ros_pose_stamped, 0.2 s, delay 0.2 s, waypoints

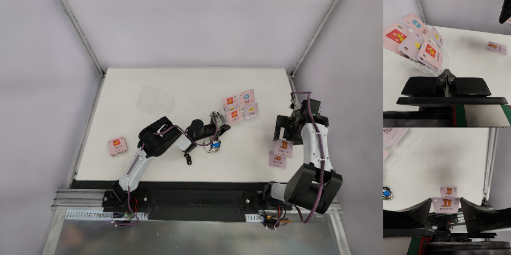R 242 -385 117, 36 -5 -93, -20 -98 -2, 78. L 349 -156 41, 39 -92 -5, -92 -39 -4, 0. Camera -179 11 941, 50 2 -87, 2 -100 -1
right_pose: {position: {x: 0.2417, y: -0.3852, z: 0.1170}, orientation: {x: 0.977, y: -0.101, z: 0.187, w: 0.007}}
right_gripper: {position: 0.0779}
left_pose: {position: {x: 0.3490, y: -0.1563, z: 0.0407}, orientation: {x: 0.596, y: -0.412, z: 0.581, w: 0.370}}
left_gripper: {position: 0.0000}

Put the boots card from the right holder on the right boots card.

right_pose: {position: {x: 0.2254, y: -0.3878, z: 0.1062}, orientation: {x: 0.983, y: -0.098, z: 0.154, w: 0.013}}
right_gripper: {position: 0.0732}
left_pose: {position: {x: 0.3470, y: -0.1533, z: 0.0243}, orientation: {x: 0.620, y: -0.420, z: 0.552, w: 0.366}}
